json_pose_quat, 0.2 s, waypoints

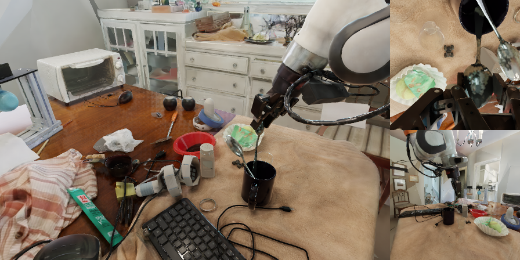R 529 -27 203, 37 3 -93, 43 88 20, 40. Camera 378 533 518, 46 -72 -51, -85 -53 -2
{"arm": {"position": [0.529, -0.027, 0.203], "rotation": [0.181, 0.237, 0.952, 0.062], "gripper": 0.040}}

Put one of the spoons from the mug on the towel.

{"arm": {"position": [0.534, -0.063, 0.269], "rotation": [0.160, 0.249, 0.953, 0.069], "gripper": 0.001}}
